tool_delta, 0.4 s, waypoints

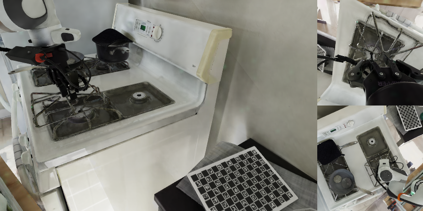R -285 344 597, 13 99 -3, -82 12 55, 45. Camera 410, 2 53 85, 100 -4 0

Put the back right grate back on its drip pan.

R502497501500498500501
